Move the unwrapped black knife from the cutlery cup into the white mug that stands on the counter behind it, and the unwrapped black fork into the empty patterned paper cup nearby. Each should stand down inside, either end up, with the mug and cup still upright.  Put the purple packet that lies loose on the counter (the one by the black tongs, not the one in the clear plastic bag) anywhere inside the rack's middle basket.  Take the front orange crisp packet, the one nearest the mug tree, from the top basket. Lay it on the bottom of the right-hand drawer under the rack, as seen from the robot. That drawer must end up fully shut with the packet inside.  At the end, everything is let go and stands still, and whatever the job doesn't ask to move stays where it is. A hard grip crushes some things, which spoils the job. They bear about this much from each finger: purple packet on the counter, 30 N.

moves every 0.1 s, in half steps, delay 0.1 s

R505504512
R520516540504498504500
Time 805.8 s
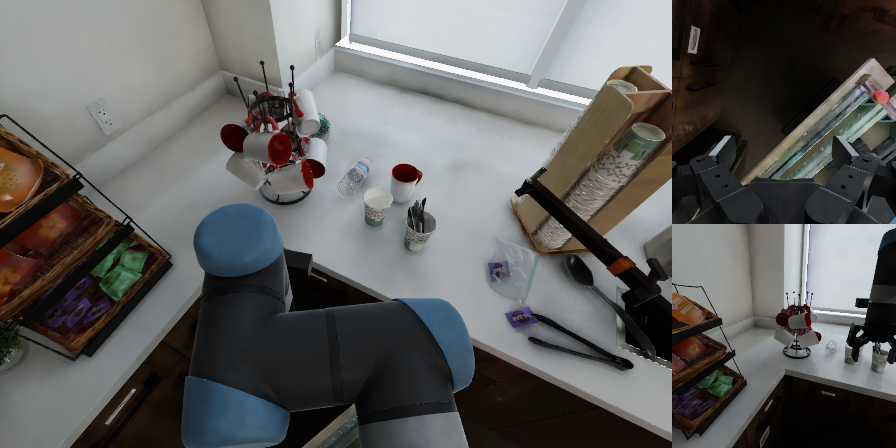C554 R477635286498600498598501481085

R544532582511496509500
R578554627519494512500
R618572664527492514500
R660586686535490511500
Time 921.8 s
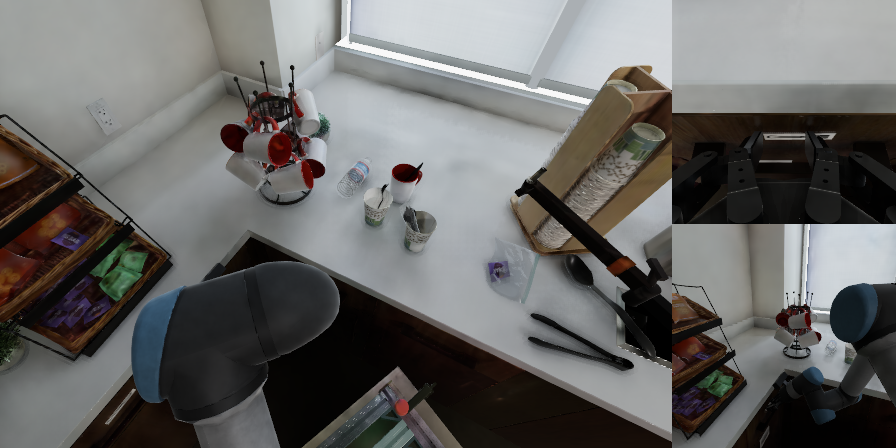C554 R407724346441575531548501588040

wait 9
R510482499
R535440491
R566388476
R594346457
R605334442
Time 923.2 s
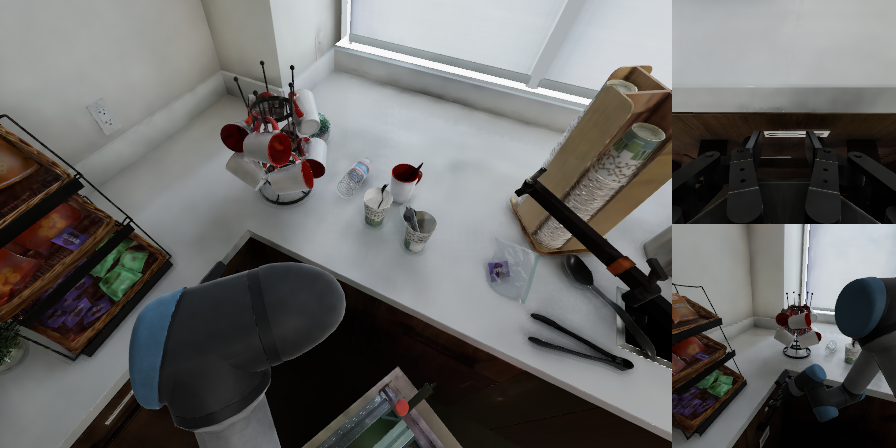C554 R411716345441574531547500588040

R595356443
R568398454
R543438470
R524466482
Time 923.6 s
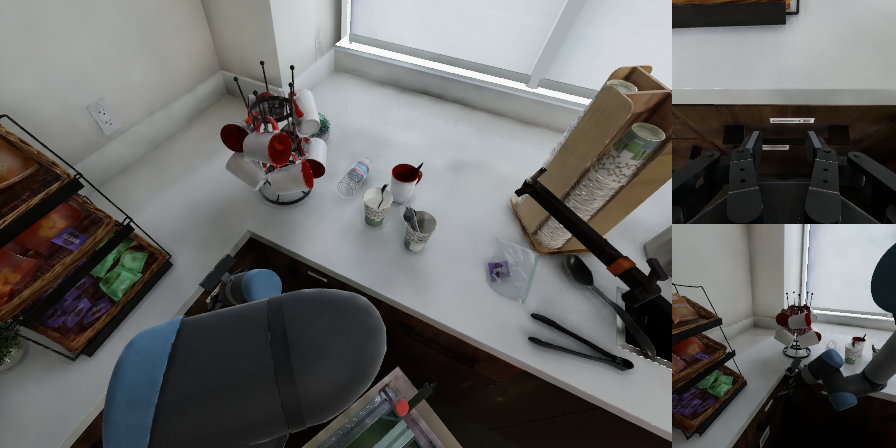C554 R421700339441574531547500588040

R513484491
R508492495
R506496497
R504496498
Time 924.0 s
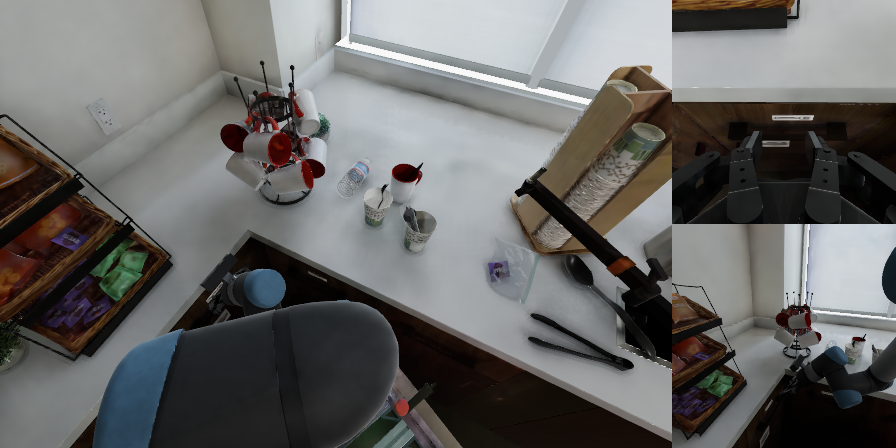C554 R423699338441574531547500588040

hold
hold
hold
hold
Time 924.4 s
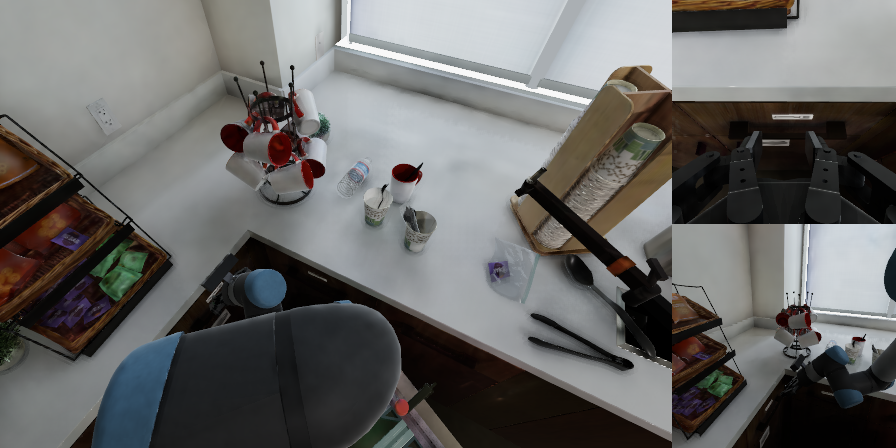C554 R423698338441574531548500588040

hold
hold
hold
hold
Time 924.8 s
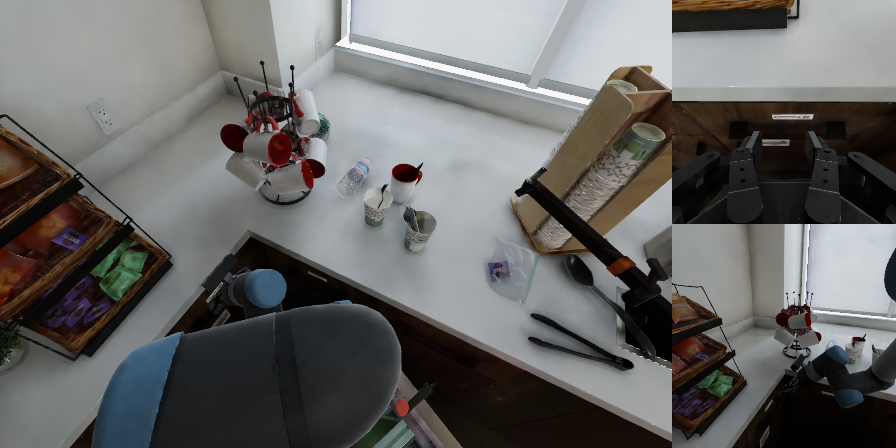C554 R423698338441574531548500588040

hold
hold
hold
hold
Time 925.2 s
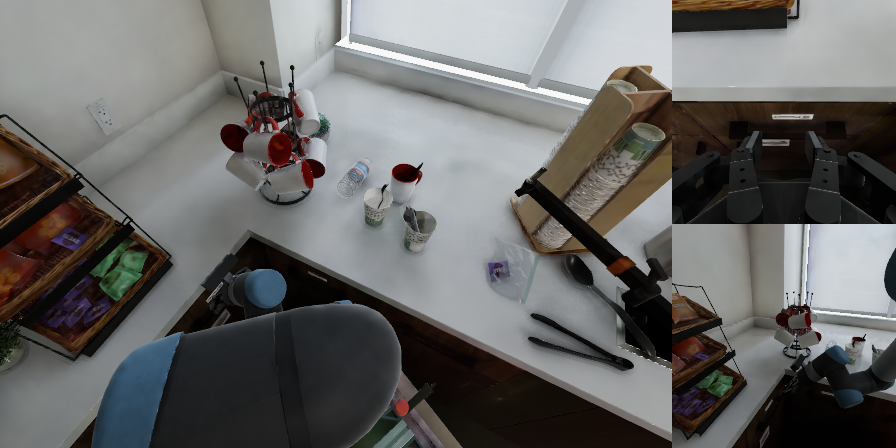C554 R423698338441574531548500588040

hold
hold
hold
hold
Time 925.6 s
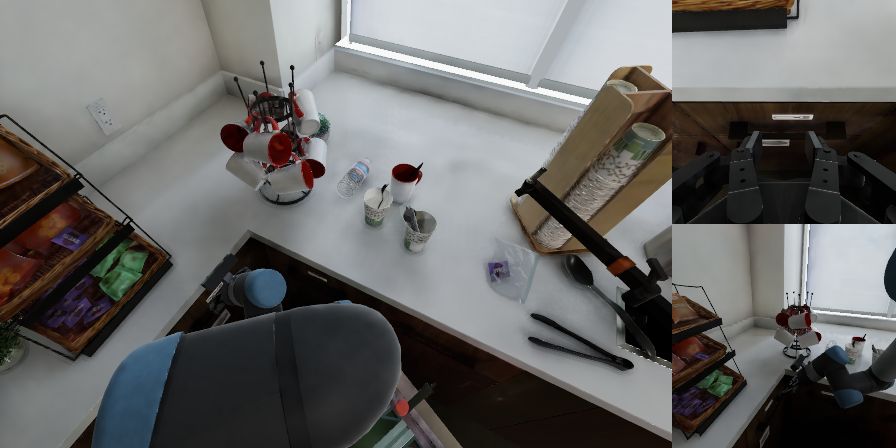C554 R423698338441574531548500588040

done
